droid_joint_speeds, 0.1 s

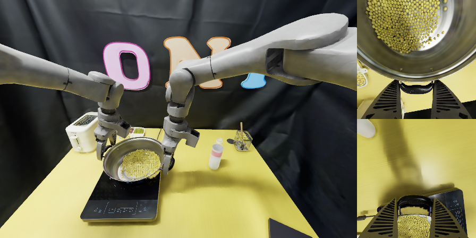R joints 39 -10 -118 -87 -85 60 -15, 334 39 156, 3 12 -99, -97 24 0, 87. L joints -41 46 132 -96 -11 30 -67, 413 340 153, 7 26 -96, -97 26 0, 87. Base. Camera -119 27 654, 86 -4 -50, -3 -100 4

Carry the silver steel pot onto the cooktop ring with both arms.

[-0.05, 0.41, -0.21, 0.57, -0.76, -0.35, -0.95, 0.37, 0.00, 0.14, 0.03, 0.00, -0.08, 0.26, 0.00, 0.36, 0.000, 0.000, 0.00]
